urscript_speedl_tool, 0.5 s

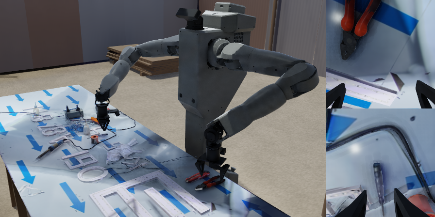R -372 822 1892, 0 100 0, 34 0 -94, 34. L 214 778 1258, 0 100 0, 85 0 -53, 89. Base. Head 0 54. Camera 877, 0 34 94, 100 0 0

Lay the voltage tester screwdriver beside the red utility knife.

speedl(in_tool([0.019, 0.000, 0.023, 0.00, 0.00, 0.02]), a=5) # right
rq_move(159) # right
speedl(in_tool([0.000, 0.000, 0.000, 0.00, 0.00, 0.00]), a=5) # left
rq_move(1) # left
set_base([0.000, 0.000, 0.000])
set_head([0.00, 0.00])
